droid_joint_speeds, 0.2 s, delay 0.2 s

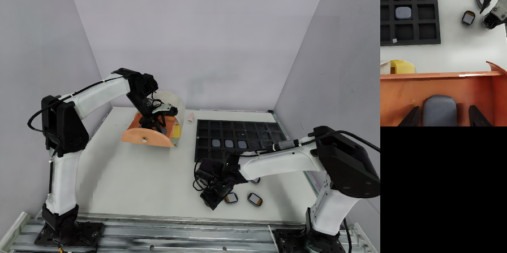R joints 68 103 59 -37 5 22, 140 -92 27, 14 11 -98, -71 71 -2, 66. L joints -28 120 119 -81 29 65, 344 129 203, -9 -48 -87, -99 12 4, 59. Camera -174 2 672, 75 1 -66, 2 -100 2

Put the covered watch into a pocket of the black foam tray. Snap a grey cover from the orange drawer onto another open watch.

[0.00, -0.01, -0.01, 0.00, 0.00, 0.00, 0.30, -0.02, 0.02, -0.02, 0.03, -0.02, -0.02, 0.39]
